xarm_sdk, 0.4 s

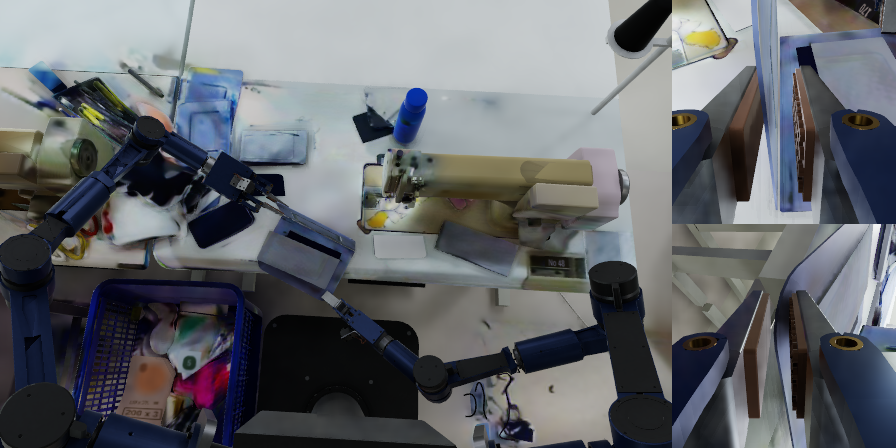R 270 38 6, 55 69 -46, 29 37 89, 8. L 464 166 104, -34 -82 -46, -90 42 -8, 12. Camera 144 20 1174, 26 1 -97, 5 -100 0
right.set_servo_cartesian([269.9, 37.9, 5.7, 117.7, 0.1, 141.7])
right.set_gripper_position(92)
left.set_servo_cartesian([464.2, 166.4, 103.6, -169.6, -62.4, -124.4])
left.set_gripper_position(133)

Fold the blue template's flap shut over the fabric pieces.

right.set_servo_cartesian([269.8, 38.1, 5.8, 117.7, 0.1, 141.7])
right.set_gripper_position(33)
left.set_servo_cartesian([443.5, 174.8, 100.1, -143.1, -55.3, -154.9])
left.set_gripper_position(125)
